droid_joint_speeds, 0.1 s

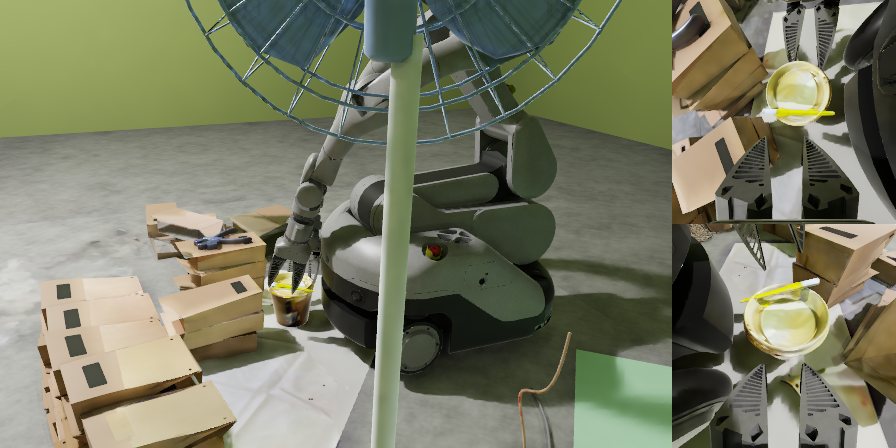R joints -36 -58 -72 -70 34 3 18, 345 -270 85, 30 42 -86, 81 -58 0, 62. L joints -21 -1 134 -66 -45 24 -11, 451 -112 172, 19 -28 -94, -88 38 -29, 61. Camera 862 1410 936, -33 -88 -34, -93 36 0

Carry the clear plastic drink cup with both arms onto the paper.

[-0.07, -0.14, 0.03, -0.24, 0.11, -0.06, -0.15, 0.48, 0.09, -0.16, 0.05, 0.25, 0.10, -0.07, -0.13, 0.48]
